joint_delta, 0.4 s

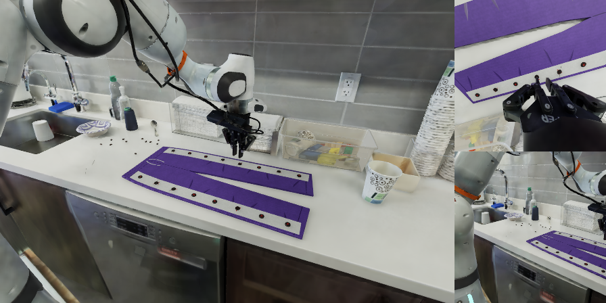R joints -6 33 -3 -94 3 128 -4, 686 -92 55, 2 1 -100, 10 99 1, 24. Camera 28 -467 481, 74 47 -49, 55 -84 1

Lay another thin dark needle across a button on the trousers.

R535421515398479511490499
